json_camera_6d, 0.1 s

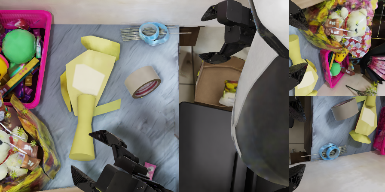R 148 -157 976, -60 3 80, 8 -99 10, 92. L -140 122 801, -74 -33 59, 48 -87 11, 74. Camera 967, 0 -36 -93
{"right": {"position": [0.148, -0.157, 0.976], "rotation": [-0.799, -0.123, -0.588, 0.082, -0.992, 0.095], "gripper": 0.092}, "left": {"position": [-0.140, 0.122, 0.801], "rotation": [-0.479, -0.364, -0.799, 0.475, -0.873, 0.112], "gripper": 0.074}}

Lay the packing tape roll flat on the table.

{"right": {"position": [0.175, -0.153, 0.981], "rotation": [-0.808, -0.083, -0.583, 0.070, -0.997, 0.045], "gripper": 0.092}, "left": {"position": [-0.132, 0.107, 0.818], "rotation": [-0.487, -0.362, -0.795, 0.507, -0.858, 0.080], "gripper": 0.066}}
